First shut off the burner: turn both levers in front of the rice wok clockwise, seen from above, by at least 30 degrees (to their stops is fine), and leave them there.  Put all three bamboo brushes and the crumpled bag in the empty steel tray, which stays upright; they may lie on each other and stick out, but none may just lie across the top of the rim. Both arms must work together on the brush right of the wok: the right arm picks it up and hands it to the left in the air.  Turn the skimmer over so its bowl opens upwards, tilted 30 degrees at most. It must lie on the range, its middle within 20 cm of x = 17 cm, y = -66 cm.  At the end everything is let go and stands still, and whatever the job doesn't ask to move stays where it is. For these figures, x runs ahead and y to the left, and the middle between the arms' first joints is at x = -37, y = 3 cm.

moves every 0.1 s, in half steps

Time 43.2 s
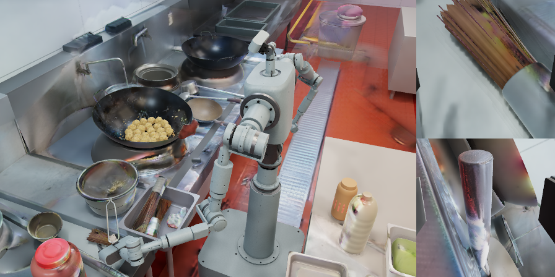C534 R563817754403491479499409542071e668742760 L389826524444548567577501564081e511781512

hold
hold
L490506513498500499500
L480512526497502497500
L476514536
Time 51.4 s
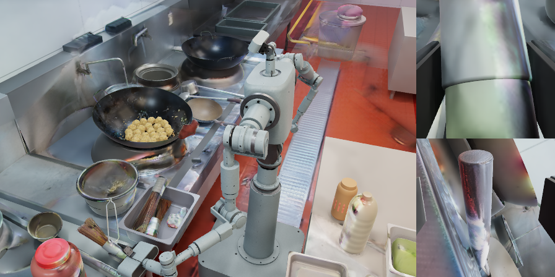C534 R563817754403491479499409542071e668742760 L405816502421530554553487584046e532784516

L589496429489508450490
L599498425479520448490
L605496425476528449490
L603486420474536459490
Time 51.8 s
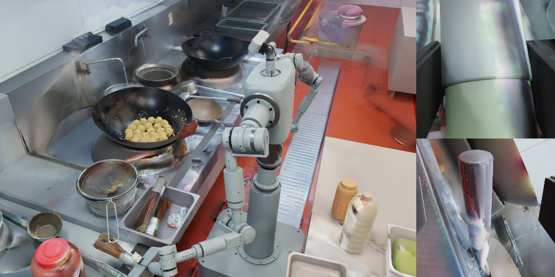C534 R563817754403491479499409542071e668742760 L427815488448563558559477577045e537778493

L600478418475540468490
L582462428482542481490
L564448440489544495490
L539432475499546508490
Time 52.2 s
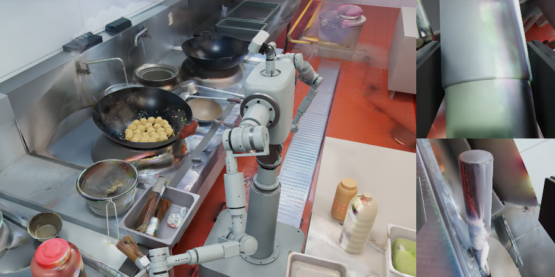C534 R563817754403491479499409542071e668742760 L443806476476573563580478556045e535767471

L519422506507546518490
L505430554510550522490
L501442590509554521490e451500503
L502462614506552518490e455512520
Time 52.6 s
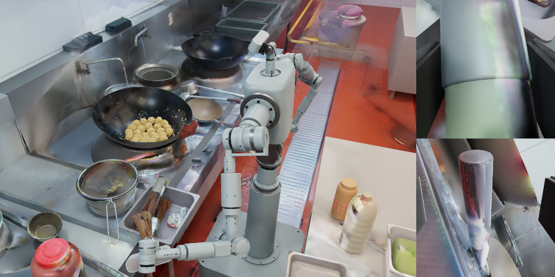C534 R563817754403491479499409542071e668742760 L445793489492567574597489521045e528764468

L500474624504546517490
L511490628502538512490
L516502626500532506490
L523516625497526503490
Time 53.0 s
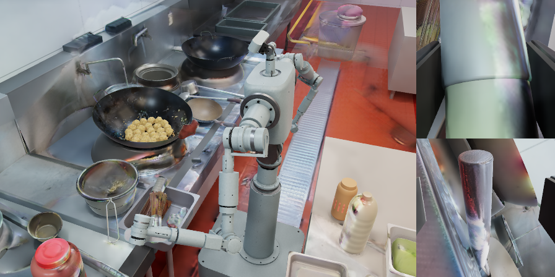C534 R563817754403491479499409542071e668742760 L448792515508567574600496493045e523768473

L528528623496520500490e496536555
L530550608496514498490e511540561
L529568597494508498490
L527560566494504498490
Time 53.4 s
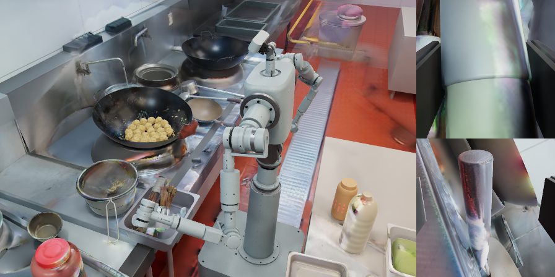C534 R563817754403491479499409542071e668742760 L453803536514570570599495485045e524774483

L521548537
L509526515
L504506506
hold
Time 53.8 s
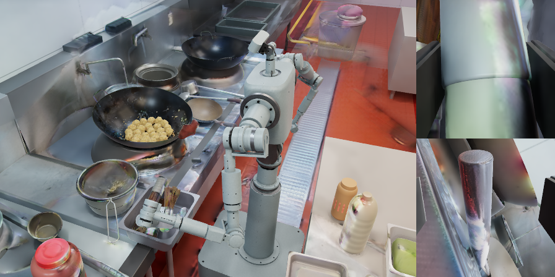C534 R563817754403491479499409542071e668742760 L455807540515570569599494484045e527776486

hold
L503516499500510494490
L504532500499520491490
L500540500500514496490
L498546499
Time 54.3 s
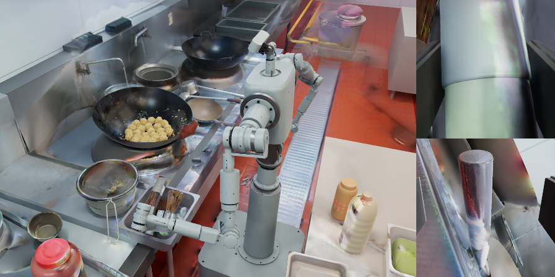C534 R563817754403491479499409542071e668742760 L455814539524570568596491475045e523775485

L500542500
L501536503
L502520501501500498514
L502506501501500498514
